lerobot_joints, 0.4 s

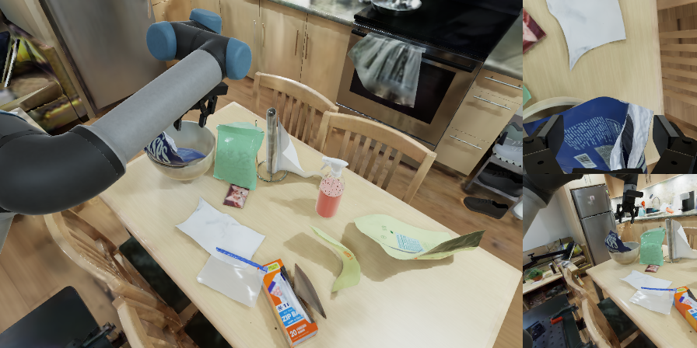R joints -169 -42 40 -70 -83 111, 684 301 337, -32 7 -94, -93 17 33, 68. Camera 298 -327 917, 49 45 -75, 67 -74 0
{"j1.pos": -168.9, "j2.pos": -41.8, "j3.pos": 39.6, "j4.pos": -70.1, "j5.pos": -82.8, "j6.pos": 110.7, "grip.pos": 80}

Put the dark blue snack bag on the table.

{"j1.pos": -164.2, "j2.pos": -40.0, "j3.pos": 41.3, "j4.pos": -73.8, "j5.pos": -81.3, "j6.pos": 115.2, "grip.pos": 80}
